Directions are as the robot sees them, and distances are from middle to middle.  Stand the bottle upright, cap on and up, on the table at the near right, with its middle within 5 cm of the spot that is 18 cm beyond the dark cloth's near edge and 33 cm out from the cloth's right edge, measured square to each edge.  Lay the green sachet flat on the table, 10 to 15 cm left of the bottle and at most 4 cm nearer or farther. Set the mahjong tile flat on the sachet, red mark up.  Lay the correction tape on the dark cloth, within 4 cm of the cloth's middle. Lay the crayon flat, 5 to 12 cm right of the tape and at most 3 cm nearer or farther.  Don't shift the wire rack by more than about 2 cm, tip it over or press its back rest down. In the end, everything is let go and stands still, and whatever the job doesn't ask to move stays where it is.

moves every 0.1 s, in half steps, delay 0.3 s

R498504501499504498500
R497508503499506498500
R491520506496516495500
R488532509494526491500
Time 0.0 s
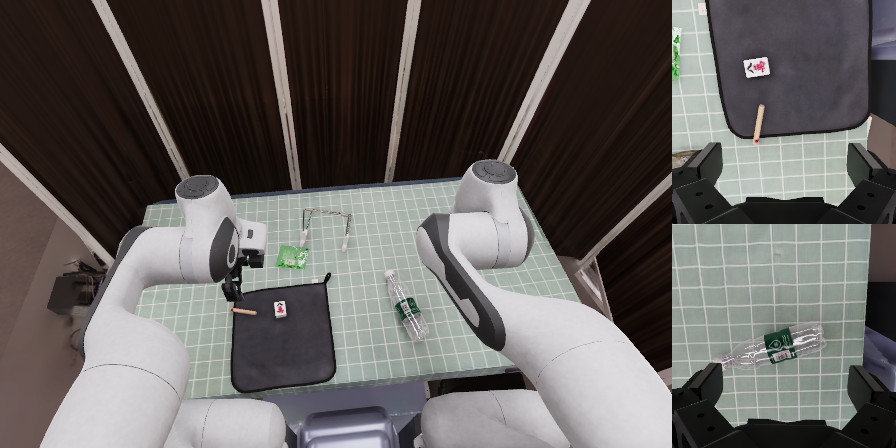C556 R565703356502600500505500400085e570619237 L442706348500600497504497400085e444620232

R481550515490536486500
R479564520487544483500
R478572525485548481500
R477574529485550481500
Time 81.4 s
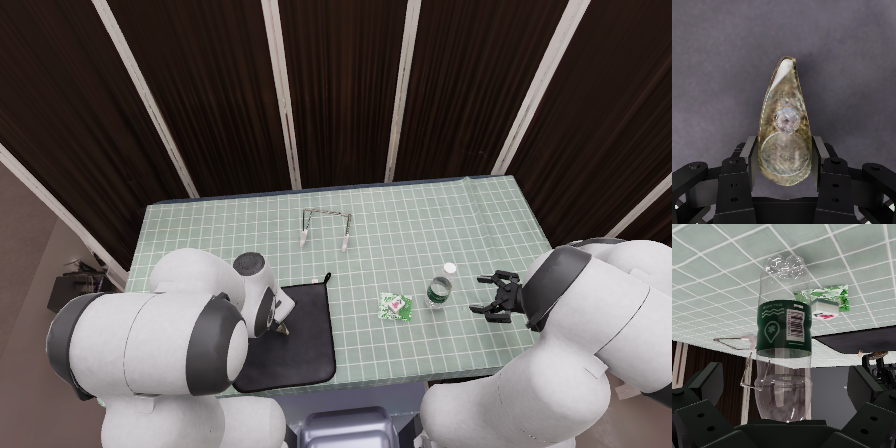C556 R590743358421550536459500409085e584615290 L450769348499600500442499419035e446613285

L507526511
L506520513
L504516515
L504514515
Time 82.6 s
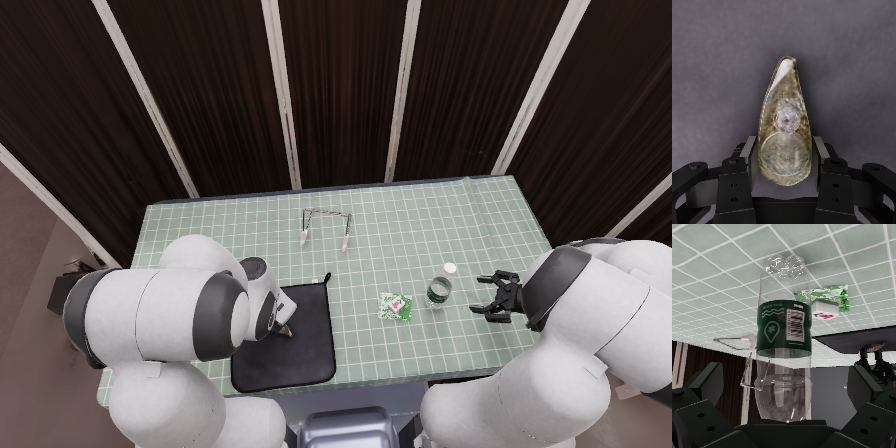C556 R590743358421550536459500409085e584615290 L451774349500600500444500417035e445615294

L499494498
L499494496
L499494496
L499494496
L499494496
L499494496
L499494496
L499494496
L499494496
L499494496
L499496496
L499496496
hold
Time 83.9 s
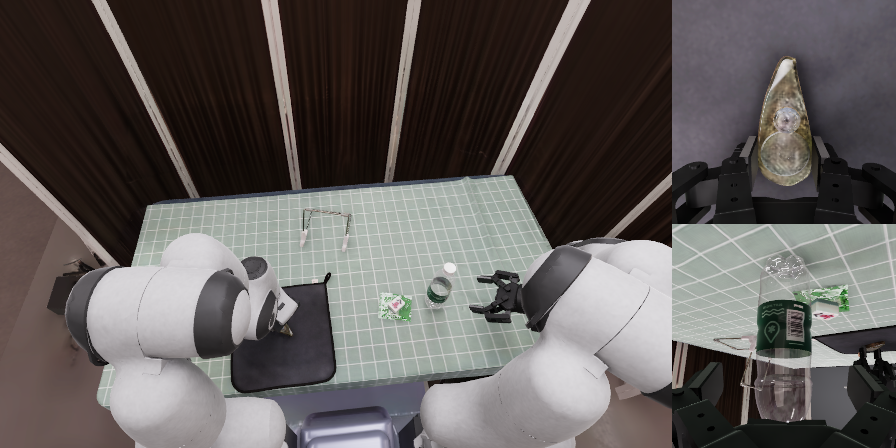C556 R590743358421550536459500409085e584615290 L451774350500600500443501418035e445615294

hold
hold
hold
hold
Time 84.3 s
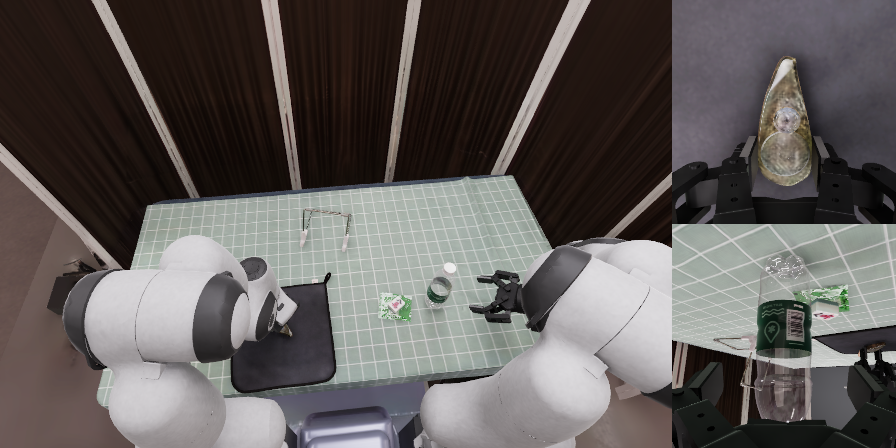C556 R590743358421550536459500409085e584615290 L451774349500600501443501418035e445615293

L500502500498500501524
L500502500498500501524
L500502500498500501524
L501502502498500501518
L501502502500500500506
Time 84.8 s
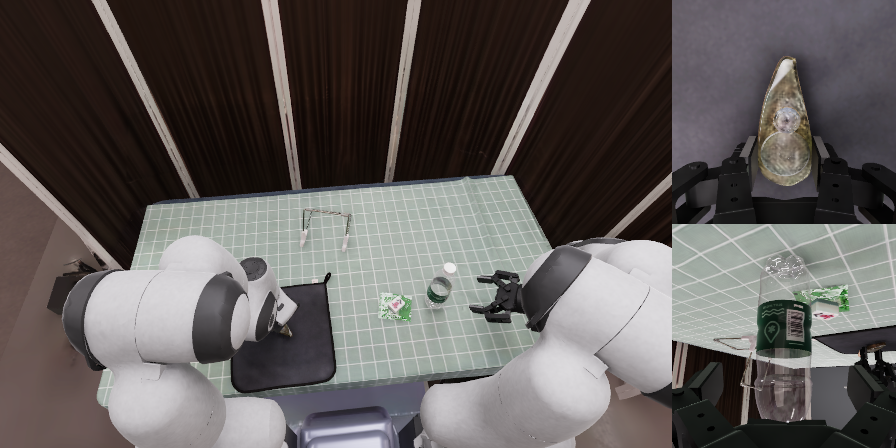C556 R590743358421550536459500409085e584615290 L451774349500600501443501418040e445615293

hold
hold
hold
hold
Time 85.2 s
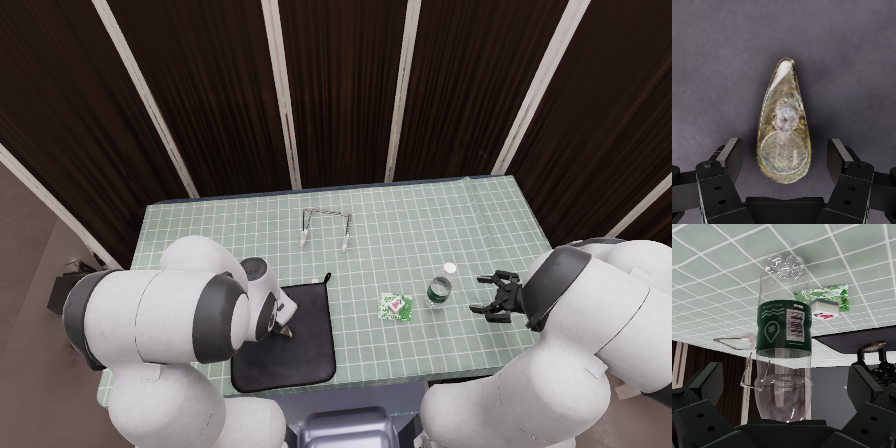C556 R590743358421550536459500409085e584615290 L451774349500600500443500418059e445615293

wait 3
L499476504
L497450503
L472422512500488500500
L449400518500476500500
L426414524502466499484
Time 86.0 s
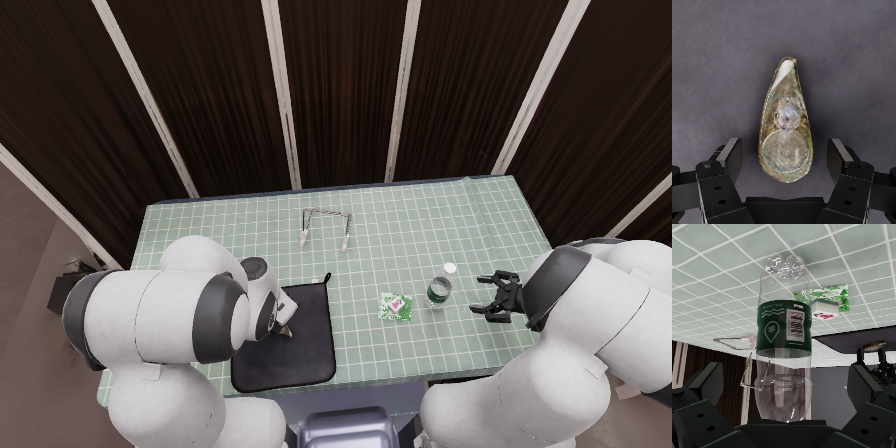C556 R590743358421550536459500409085e584615290 L451773349500600500444500417059e445614290

L410440527502460499484
L422472519501464498485
L433496514499466496500
L445508513497470497500
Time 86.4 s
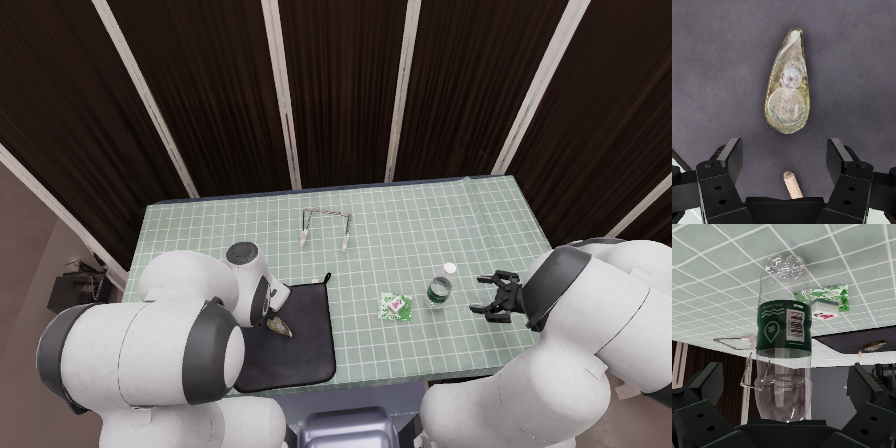C556 R590743358421550536459500409085e584615290 L443760354499600501456500410044e445612280

L454510513497474497500
L461514515495478497500
L466516513495482497500
L470520512495484497500
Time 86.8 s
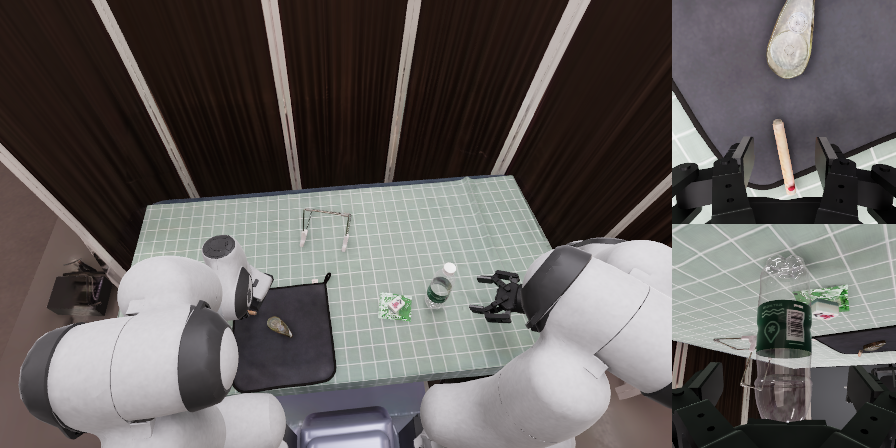C556 R590743358421550536459500409085e584615290 L433758356499600502470502405043e444612277

L474520511495486497500
L474520509495488497500
L475520509496490499500
L475520509496490499500
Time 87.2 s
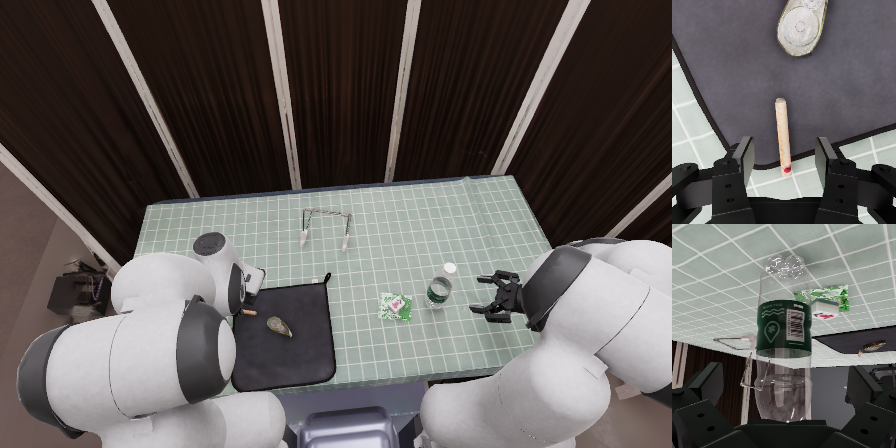C556 R590743358421550536459500409085e584615290 L429758358499600502478502402043e443612278

L479518508496492499500
L483518507496494499500
L486518504
L490518503
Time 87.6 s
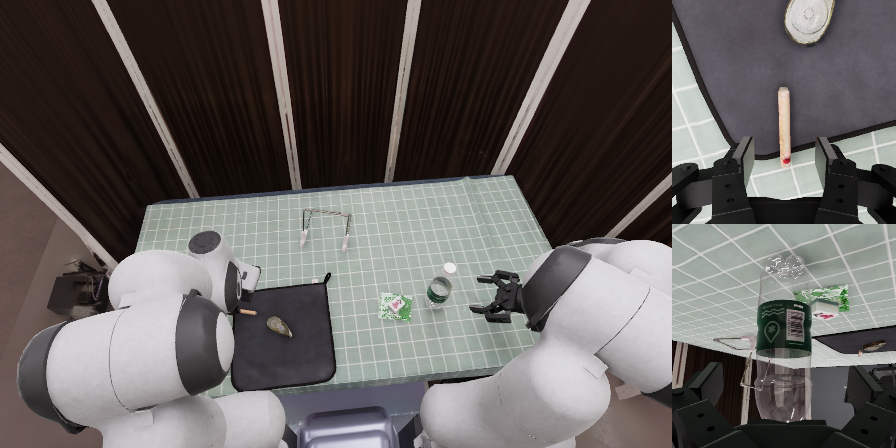C556 R590743358421550536459500409085e584615290 L427758359499600502483502401043e442612279

L492518502
L492518502
L492516502
L494512502
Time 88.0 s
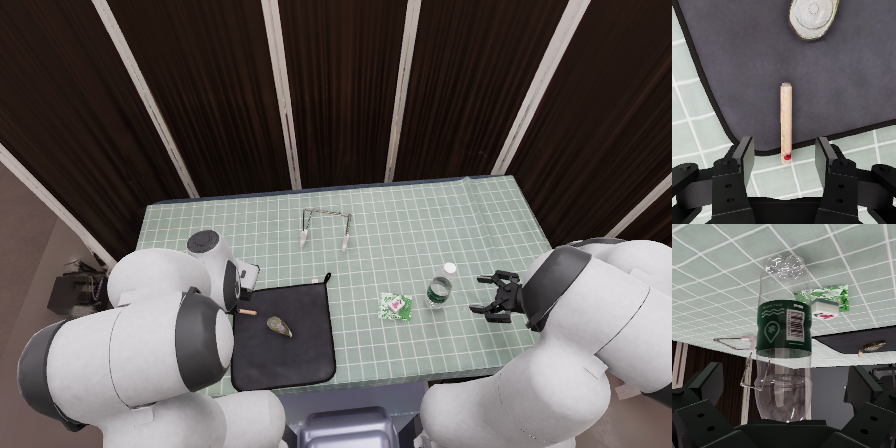C556 R590743358421550536459500409085e584615290 L426758359499600502484502401043e442612281

L499506502
hold
L504498501
L504496499
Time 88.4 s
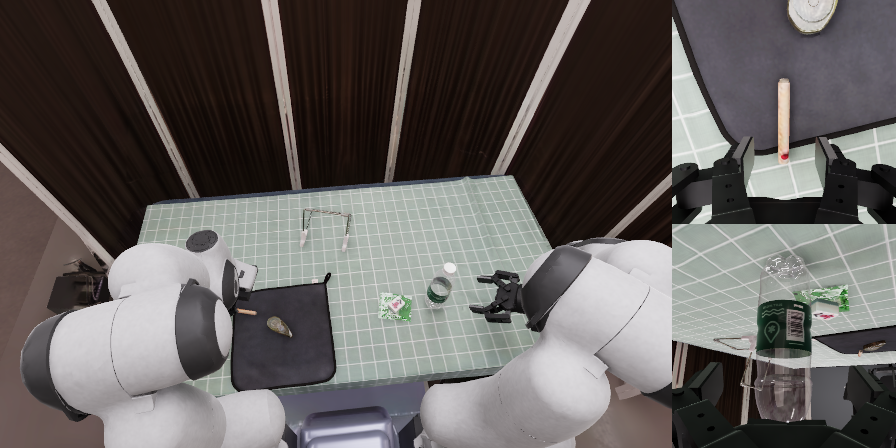C556 R590743358421550536459500409085e584615290 L425761359499600500485500401043e441613283

L502496499
L499496498
L499496498
L499496498
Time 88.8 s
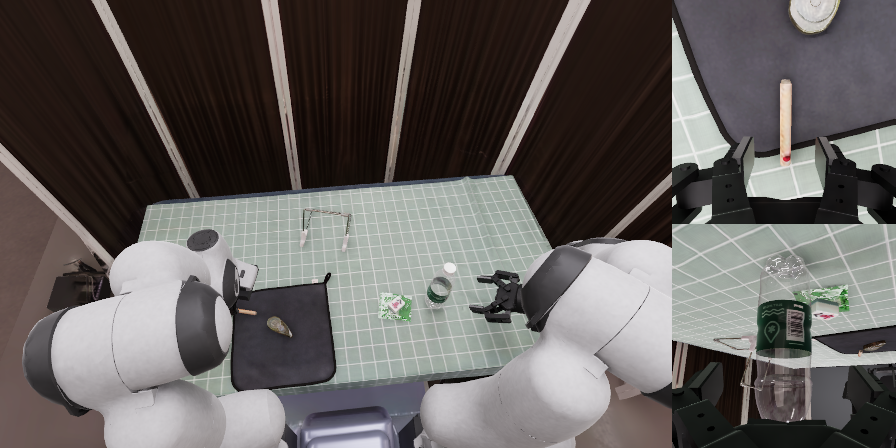C556 R590743358421550536459500409085e584615290 L425761359499600500485499401043e441613284

L499496498
L499496498
L499496498
L501496498
L501496498
L501496498
L499496498
L499496498
L499496498
L501496498
L501498496
L501500496
L501500496
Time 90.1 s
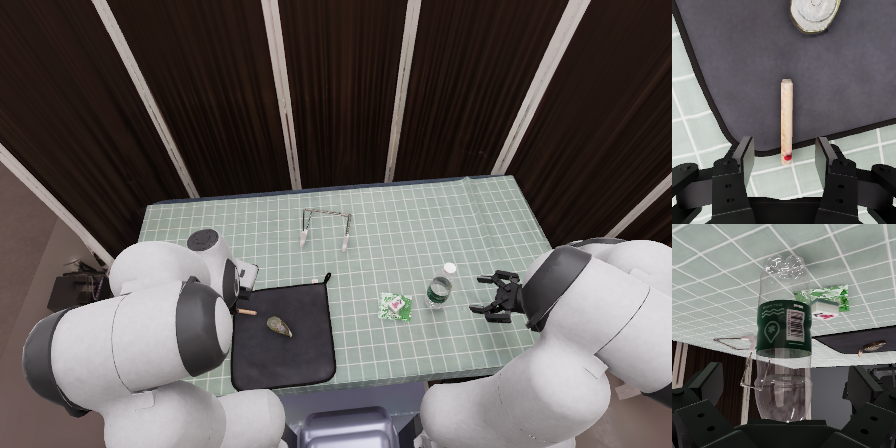C556 R590743358421550536459500409085e584615290 L425760360499600500485500401043e441613284

hold
hold
L500518500
L500534500
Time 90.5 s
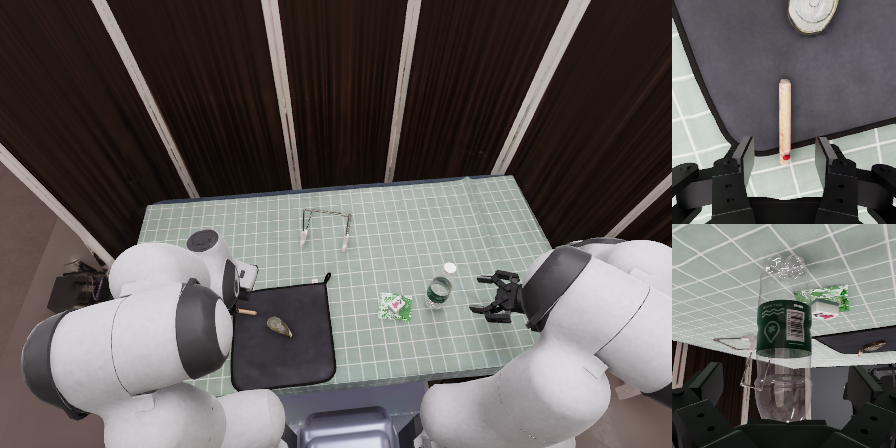C556 R590743358421550536459500409085e584615290 L425760359499600500484500401043e441613283

L500548500
L498558501
L499564504
L498562507
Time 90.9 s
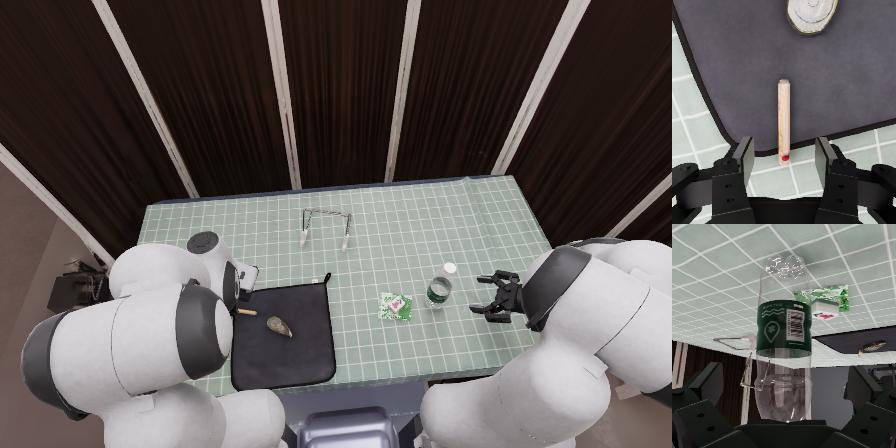C556 R590743358421550536459500409085e584615290 L425761358499600502484501401043e441613284

L498552509
L496546509
L495542512
L494542514
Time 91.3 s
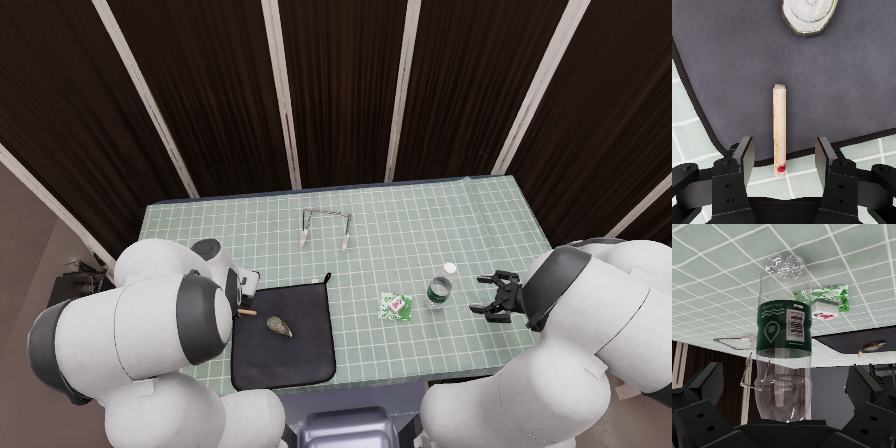C556 R590743358421550536459500409085e584615290 L426766357499600502485502401043e440614288

L494544514
L494546514
L494540514
L494536514
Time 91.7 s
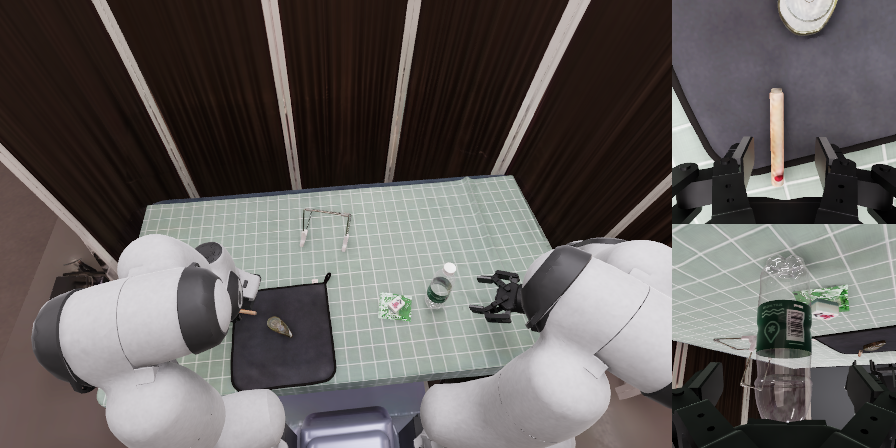C556 R590743358421550536459500409085e584615290 L426769357499600502484502401043e439615291

L494530516
L492526517
L492524517
L492524517
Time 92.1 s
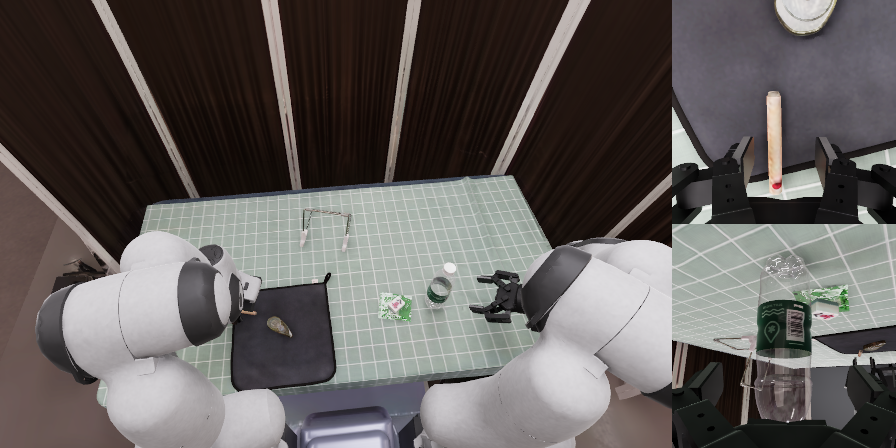C556 R590743358421550536459500409085e584615290 L426771357500600502484501401043e438615294

L493526512
L497524505
L500522500
L503514497
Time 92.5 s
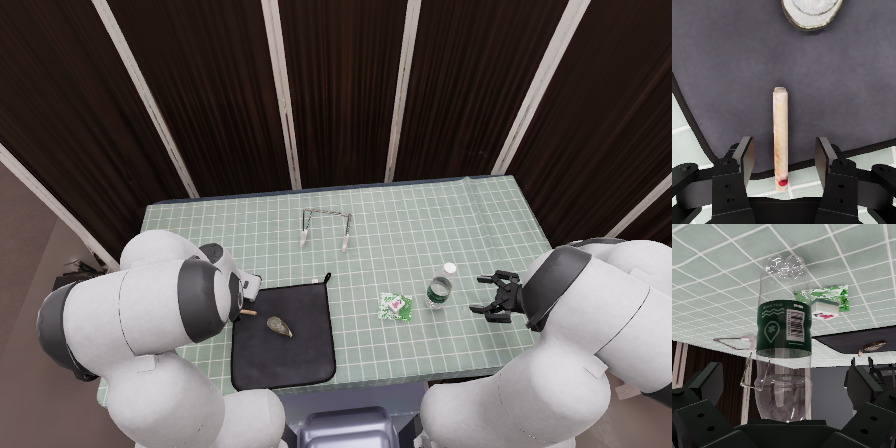C556 R590743358421550536459500409085e584615290 L425771359499600502484502401043e437616296

L503504497
L503496497
L501490498
L502490499
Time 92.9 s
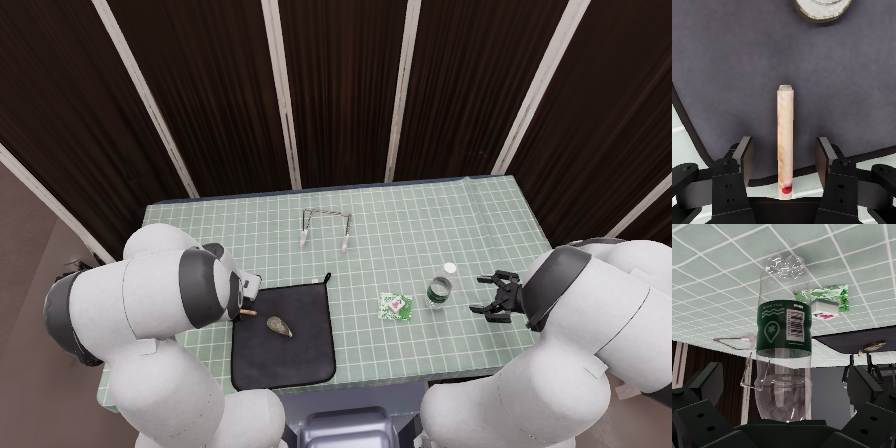C556 R590743358421550536459500409085e584615290 L425775359500600500485500401043e436618300

L502490499
L501490498
L501490498
L503490497
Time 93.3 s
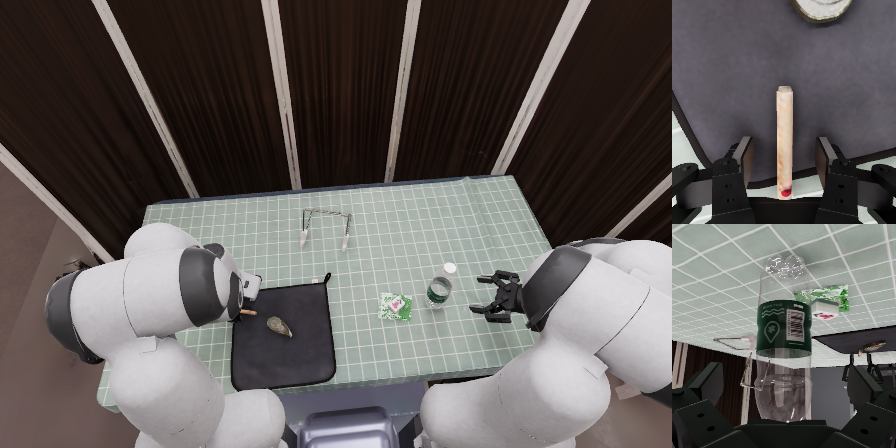C556 R590743358421550536459500409085e584615290 L425775359500600500485500401043e436618300

L503490497
L503492495
L502494493
L502498491
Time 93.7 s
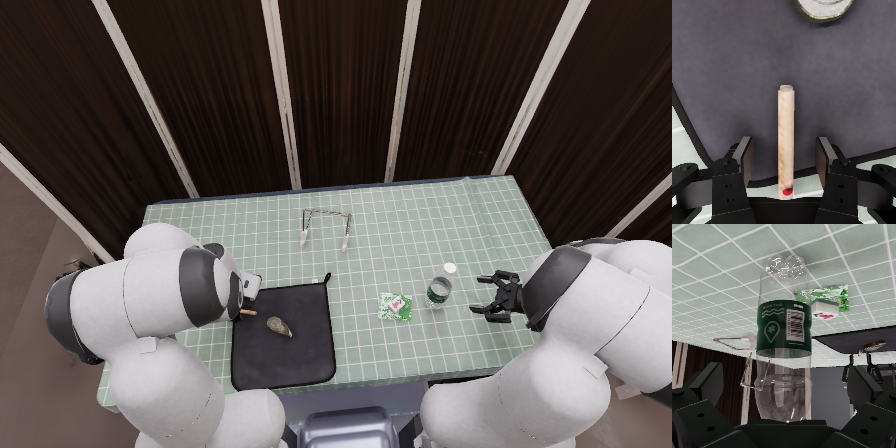C556 R590743358421550536459500409085e584615290 L425775360499600500485500401043e436618300

L501500489
L502500491
L501500496
hold
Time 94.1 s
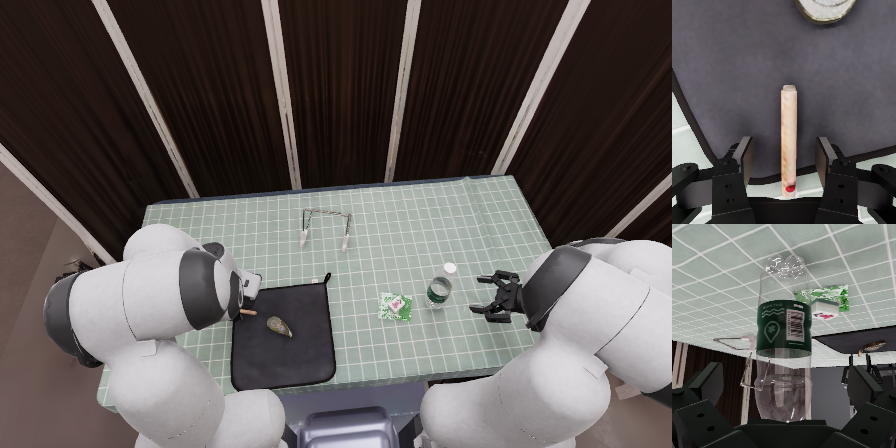C556 R590743358421550536459500409085e584615290 L425774359499600501484501401043e436617299

hold
hold
hold
hold
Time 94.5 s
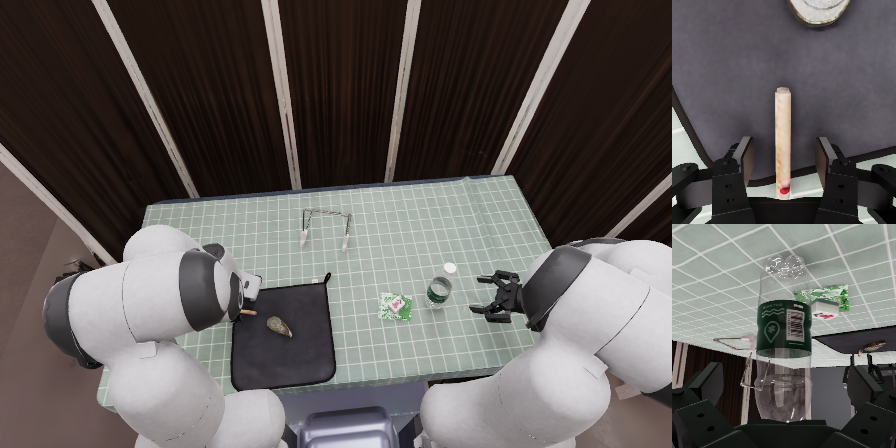C556 R590743358421550536459500409085e584615290 L425774359499600500485500401043e437617298

hold
hold
hold
L499500502500500500460
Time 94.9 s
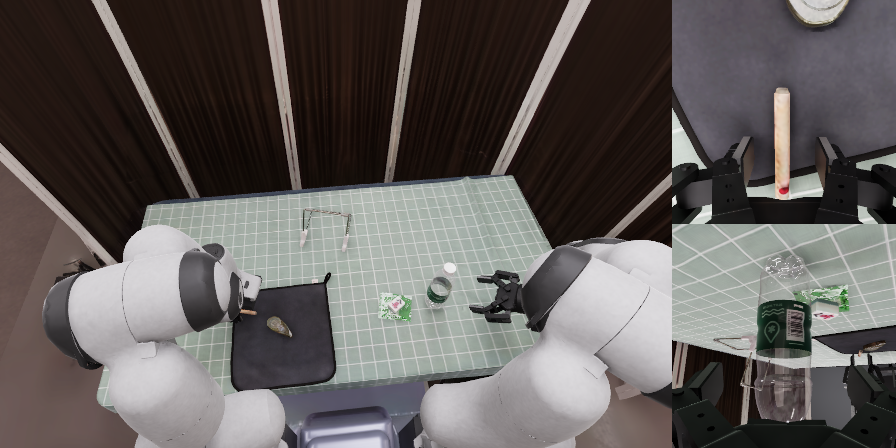C556 R590743358421550536459500409085e584615290 L425774359499600500485500401043e437617298

L499500502500500500460
L499500502500500500460
L501500502500500500473
L501500502500500500488
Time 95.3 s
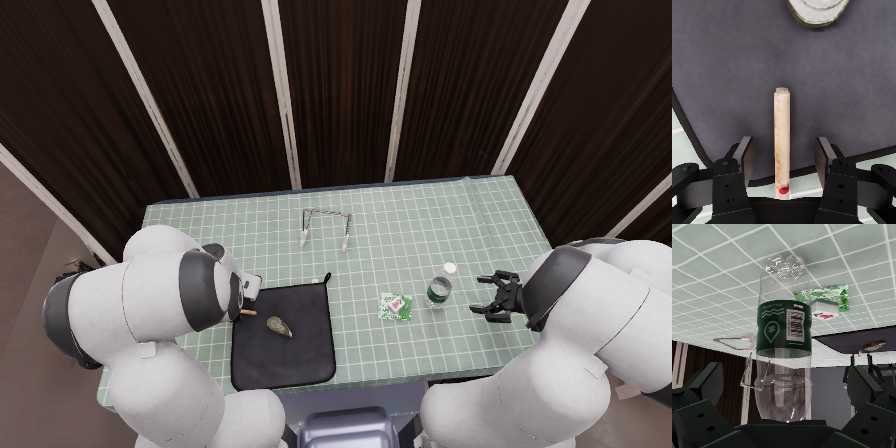C556 R590743358421550536459500409085e584615290 L425774359499600500485500401027e437617298

L501500502500500500490
L501500502500500500490
L501500502500500500490
hold
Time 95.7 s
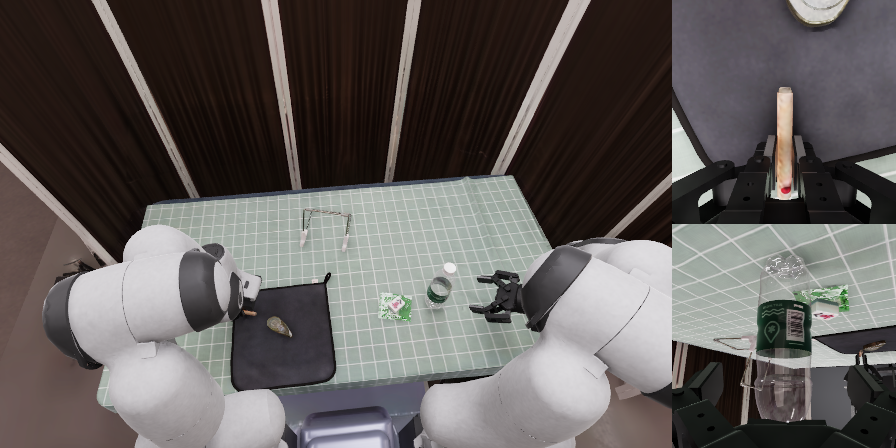C556 R590743358421550536459500409085e584615290 L425774359499600500485500401010e437617297

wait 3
L500480500
L500458500
L522426496500504500490
L544400492502506499490
L573412486504510499490
L596436478504512499490
L599466467503512497490
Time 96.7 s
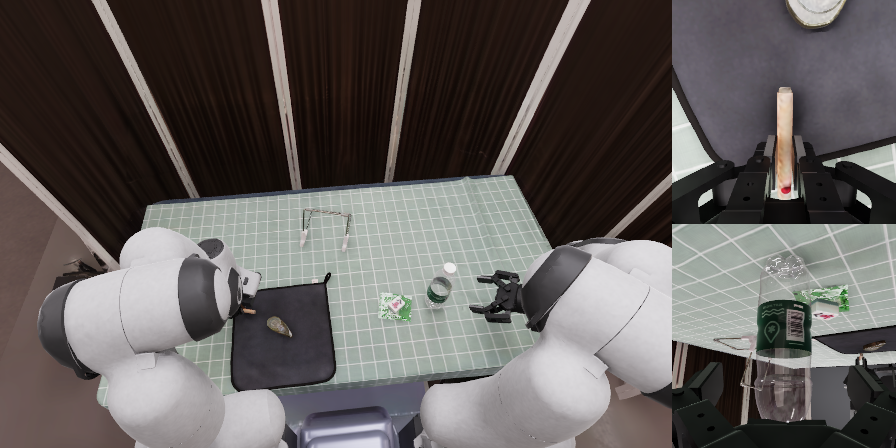C556 R590743358421550536459500409085e584615290 L426767359499600498483498401010e439615291

L600492462501512498490
L598504463501512498490
L591506467501510498490
L593504470501510498490
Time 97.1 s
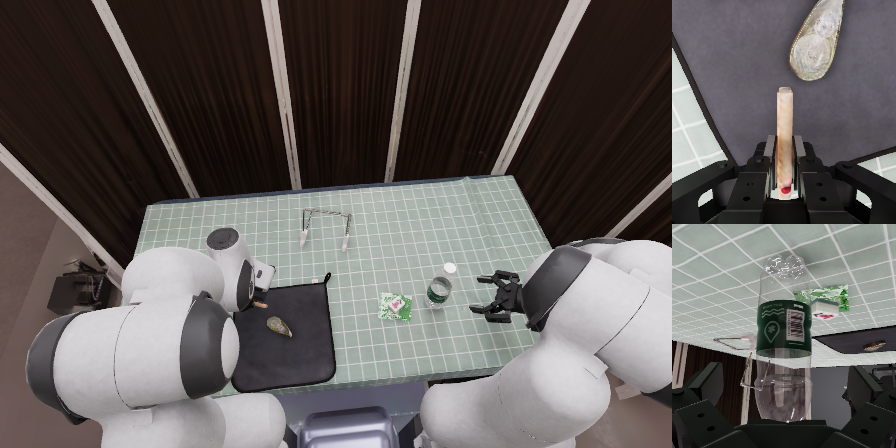C556 R590743358421550536459500409085e584615290 L440758358499600500476500403010e444612279

L594502472501510498490
L590502473503510497490
L590504473503510497490
L590506471504512499490
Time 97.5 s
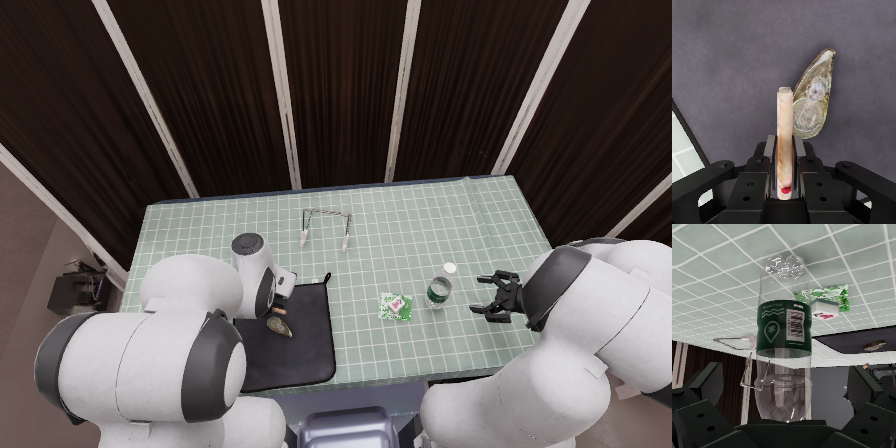C556 R590743358421550536459500409085e584615290 L454759354499600499470499405010e447612277

L586508472504510499490
L574526476503508497490
L559540482503506497490
L546552487501504498490
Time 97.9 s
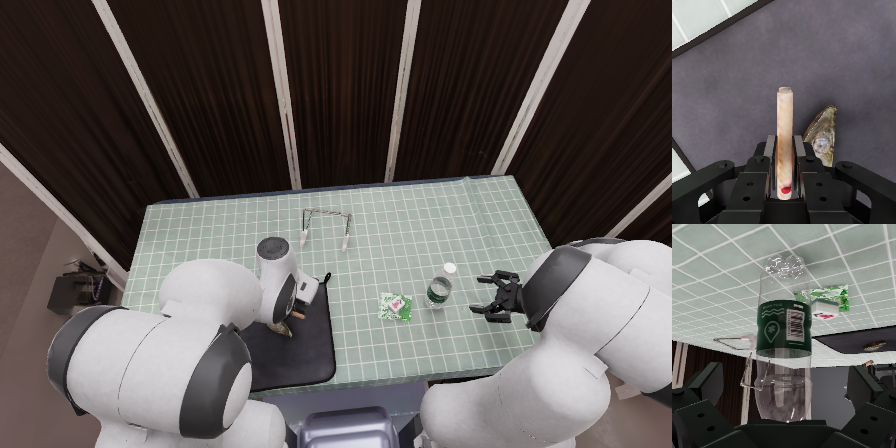C556 R590743358421550536459500409085e584615290 L467759351498600499463498407010e449612276

L539560489501504496490
L531558492
L522558496
L516552498
